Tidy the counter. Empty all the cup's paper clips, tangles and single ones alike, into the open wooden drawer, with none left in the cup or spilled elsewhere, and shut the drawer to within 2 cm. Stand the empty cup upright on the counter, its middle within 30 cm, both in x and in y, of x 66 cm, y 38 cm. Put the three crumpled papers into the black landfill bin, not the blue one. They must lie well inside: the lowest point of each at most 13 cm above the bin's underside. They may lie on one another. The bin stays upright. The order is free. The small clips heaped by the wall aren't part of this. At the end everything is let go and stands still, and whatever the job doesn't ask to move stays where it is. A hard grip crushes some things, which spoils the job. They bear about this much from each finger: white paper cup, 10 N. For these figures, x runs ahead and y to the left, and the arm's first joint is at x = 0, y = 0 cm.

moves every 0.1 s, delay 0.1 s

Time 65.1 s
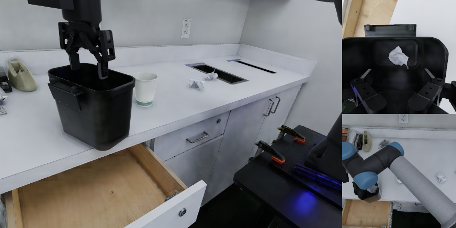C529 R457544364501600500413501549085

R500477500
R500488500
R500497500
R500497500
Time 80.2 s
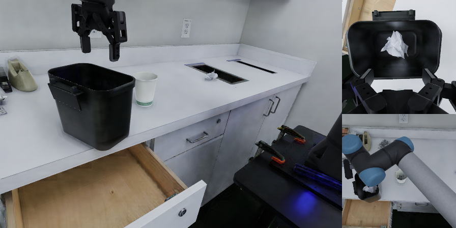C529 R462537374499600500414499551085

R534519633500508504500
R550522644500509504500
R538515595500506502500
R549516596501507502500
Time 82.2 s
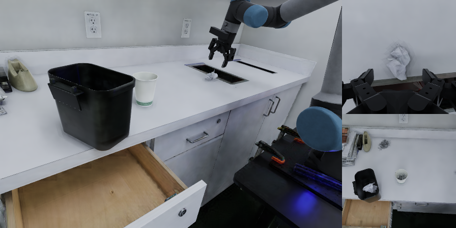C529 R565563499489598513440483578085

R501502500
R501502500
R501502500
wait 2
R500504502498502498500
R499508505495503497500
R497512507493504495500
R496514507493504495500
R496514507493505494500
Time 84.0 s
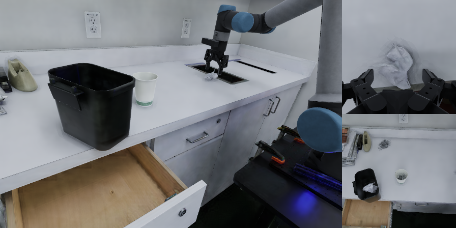C529 R564576503499600500447499585085

R499516500
R499517500
R499511500500500500460
R500505499500500500460
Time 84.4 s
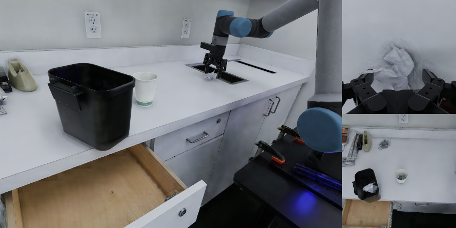C529 R564582503500600500447500585084

R500502499500500500460
R500501499500500500460
R499500500500500500460
R499500499500500500460
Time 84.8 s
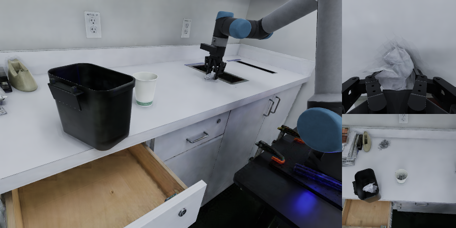C529 R564582503500600500447500585047

R500500499500500500460
R500500500500500500460
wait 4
R499489499
R498478497
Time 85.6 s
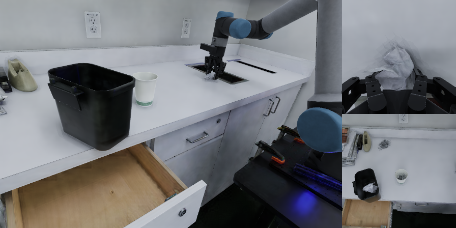C529 R564582503500600500447500585047

R490464486500497500490
R482459477501494500490
R474458467501492500490
R471461463501492500490
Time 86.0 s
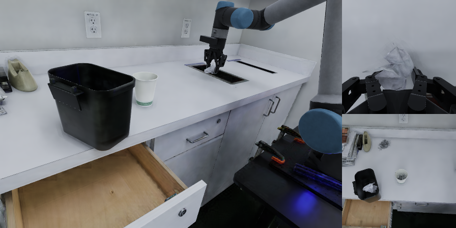C529 R560571497500600499443501582047

R470464460500491500490
R469465460500491500490
R470465461501491500490
R469465460501491501490
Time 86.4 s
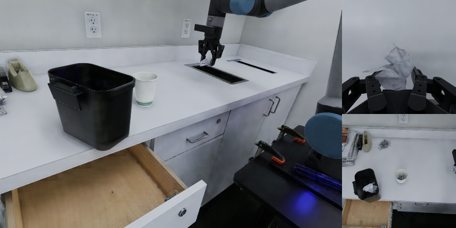C529 R549559483501600499435501576047

R470465460501491501490
R469465460500491501490
R470465461501492500490
R470466461501492500490
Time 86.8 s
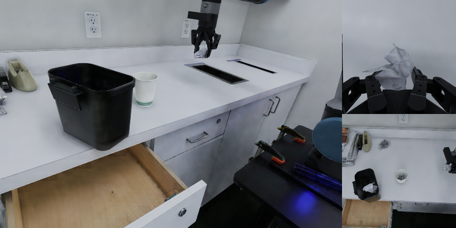C529 R538547469500600499427501568047

R476472468501493500490
R481477475500494501490
R490487487
R495492494
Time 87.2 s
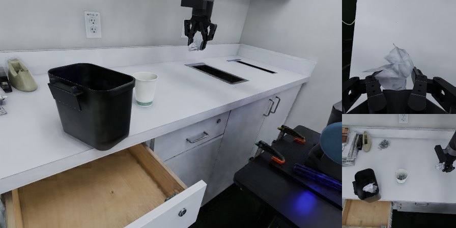C529 R530539458500600500421501562047

R499497500
R500497500
R500497500
R500497500
hold
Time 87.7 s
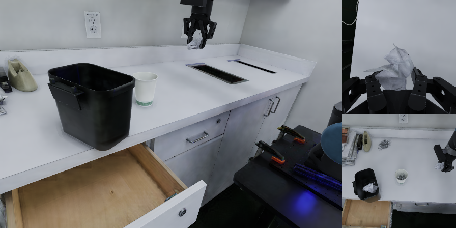C529 R529538457500600500421500561047

hold
R492498496500499500490
R472496484500494500490
R443494465500488500490
R418493443500481499490
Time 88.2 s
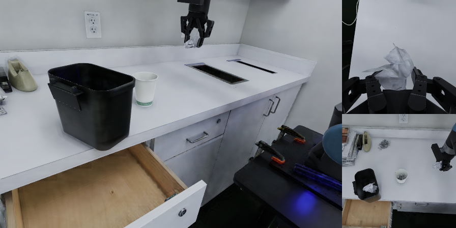C529 R524536454499600500418500558047

R401493419500477499490
R395495396500474499490
R432499426500483500490
R437502415500482500490
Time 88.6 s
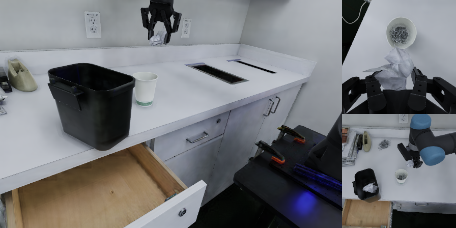C529 R490533425500600500406500533047

R438504398500480499490
R445503408500483499490
R458506410500485499490
R466507410500485500490
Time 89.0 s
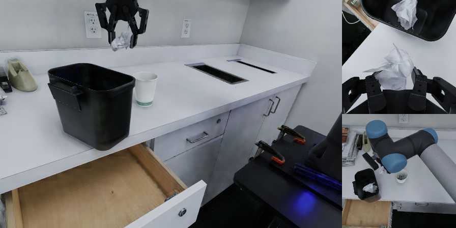C529 R470533394500600500401500512047

R463507393500482500490
R481507430500489499490
R492506468500495499490
R498505492
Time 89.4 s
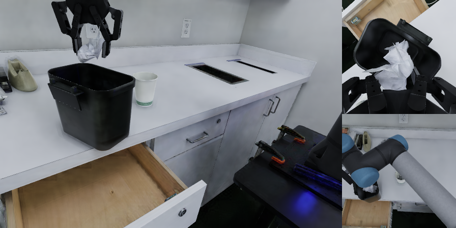C529 R459533364499600500400499495047

R499505500
R500505500
R500505500
R500503500
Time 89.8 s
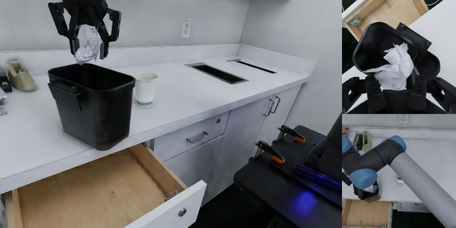C529 R459534363499600500400499494047

R500502500
hold
hold
hold
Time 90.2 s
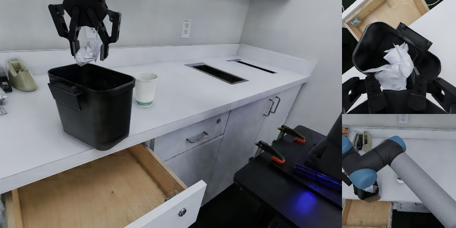C529 R459535363500600500400500494047

hold
R493523503
R483564508
R481581510
R489553507
R497516503
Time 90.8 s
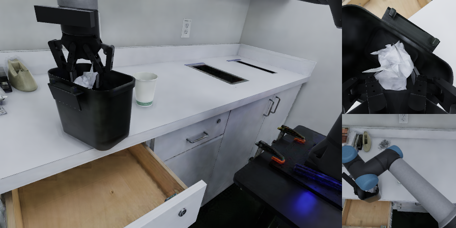C529 R454554365500600500400500494047

hold
R500500502
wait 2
R500503501
R500507501
R500510501
R500510501
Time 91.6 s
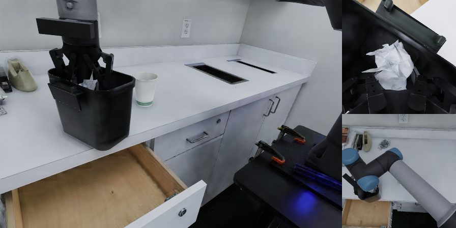C529 R454558365500600500400500494047

R500507501500501500516
R500504501500501500516
R500501501500501500516
R500501500500500499510
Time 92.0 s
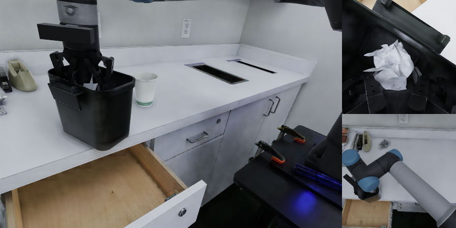C529 R454559365500600500400500495057

hold
hold
hold
hold
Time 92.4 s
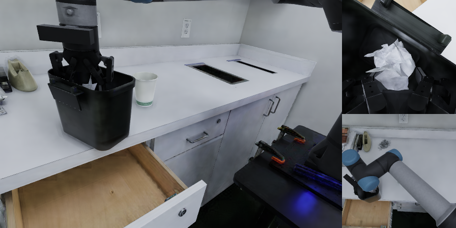C529 R454560366500600500400501495062

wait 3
R500486500
R500473500
R500453500500500501523
R500442500500500501523
R500444500500500501521
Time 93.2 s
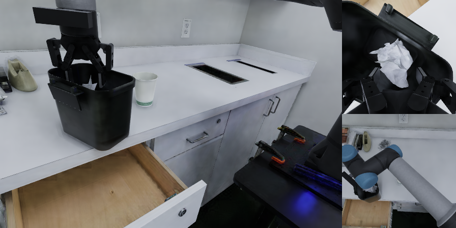C529 R454550366501600500400501495070

R500454500500500500509
R500477500
R500490500
hold
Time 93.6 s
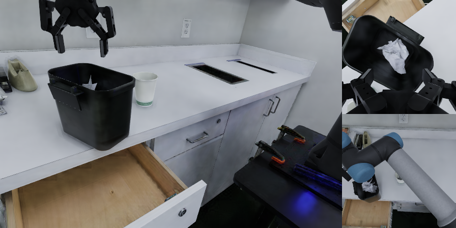C529 R454536366500600500400500495085

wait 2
R502502505498501500500
R509505520493504499500
R519509540486508498500
R531509558480512498500
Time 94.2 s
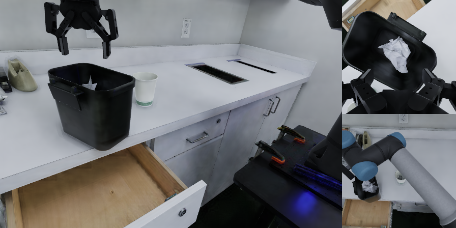C529 R456537370501600495400501498085

R541509568475515500500
R549507572472519503500
R554503571470522506500
R555498568470523508500
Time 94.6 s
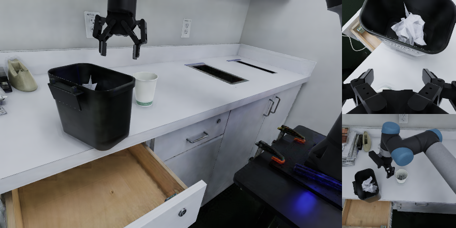C529 R471542394497593464402503518085

R554494562471523511500
R549492554475523512500
R542491544480521512500
R532491533485517510500
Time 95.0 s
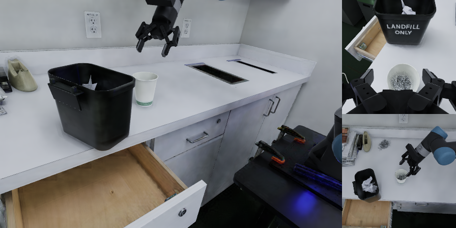C529 R490541415471574439410502545085

R521493521491511508500
R510496509496505504500
R503498502
hold
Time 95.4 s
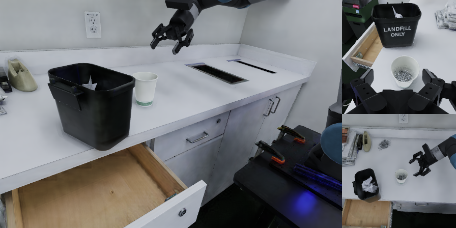C529 R497539422458564436417501556085

hold
hold
R499502500499499501500
R499511500496498502500
R498523500492496504500
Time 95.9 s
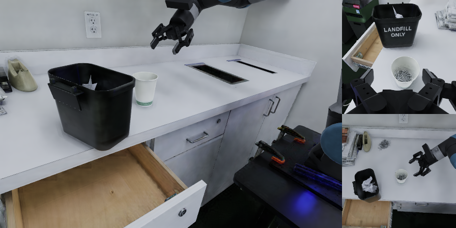C529 R497539422458563435416500555085

R497535500487495506500
R496543501484495508500
R495547504482497510500
R495548506482500511500
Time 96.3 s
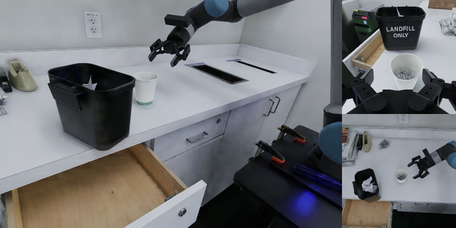C529 R496551422457549424413502550085

R495548508482502511500
R495546509484504510500
R496541509487505508500
R497532508491506506500
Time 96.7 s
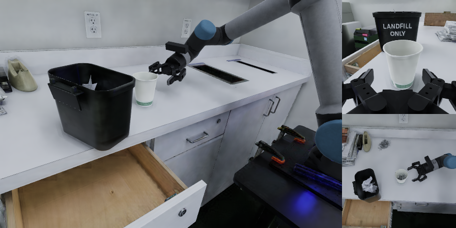C529 R494568424450525417414501552085

R498521506494504504500
R499511503497502502500
R500505501
R500502500
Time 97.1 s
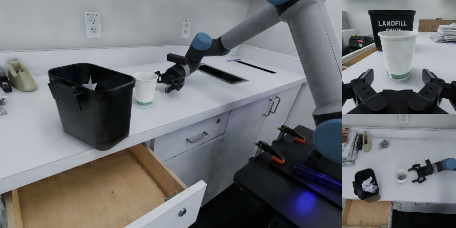C529 R493574426446517418417500555085

hold
hold
R496502496500497500493
R492502491500495500493
R491502489500493500494
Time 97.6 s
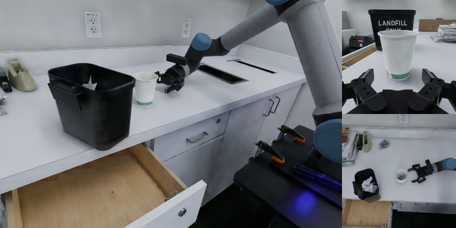C529 R493575425447517417416500554081

R492503488500495500500
R492503488500495500500
R491504486500495500500
R490503485500495500500
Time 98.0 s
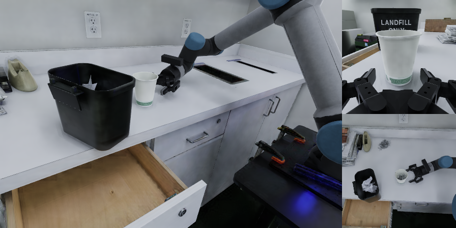C529 R490575421452517414412500548078

R490504485500495500500
R491503486500496500500
R492504486
R493503485
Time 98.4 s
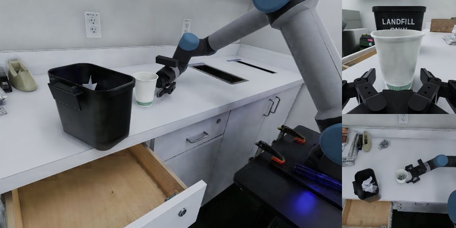C529 R486576417457517411410500544078

R492504484
R492503484
R494502487
R496501490
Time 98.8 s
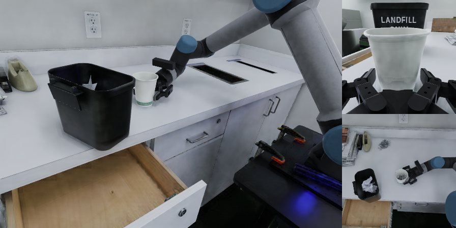C529 R484578412457517411410500543078

R497500492
R497499492
R497499493
R497498494
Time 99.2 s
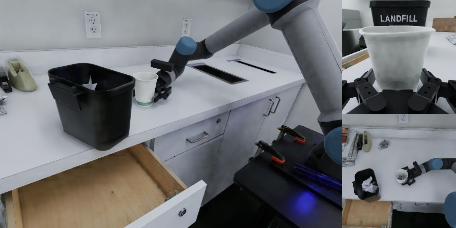C529 R483579409458517411410500543078

R497499494
R498498495500500500488
R499498497500500500488
R500498498500500500489
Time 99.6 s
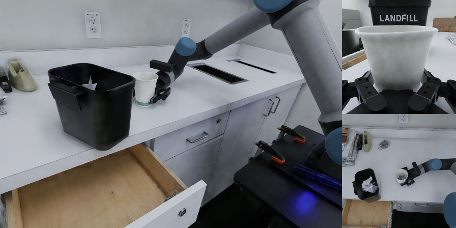C529 R482579408457517411410500543071

R500498498
R500498499
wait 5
R502488497
R504476495
R515466481501501499500
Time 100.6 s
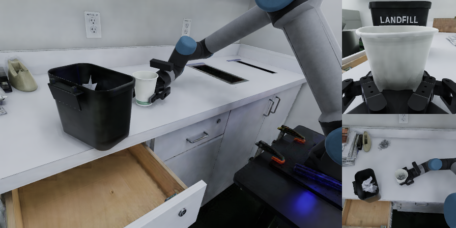C529 R482576407457517411410500543066

R524465470502503499500
R532465459503504498500
R533466459503504499500
R534468458502504498500
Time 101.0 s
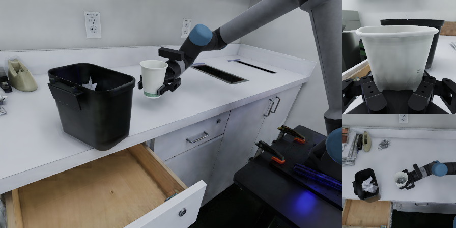C529 R491564396455520413411500546066

R534468458502504499500
R533468458502504498500
R533468458503504499500
R533469459502504498500
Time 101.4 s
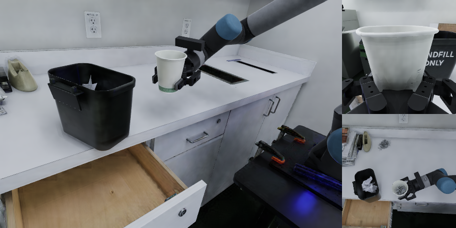C529 R503552381451524416414500550066

R533469459502504499500
R527475466501503498500
R522480473502503499500
R511490486
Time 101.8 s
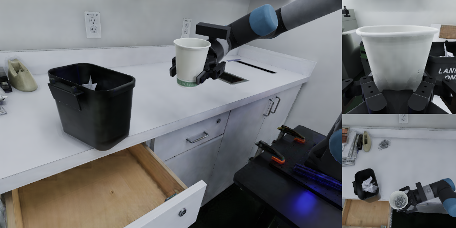C529 R514541367448527419416500554066

R505496494
hold
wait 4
R499503499
R499507497501498498500
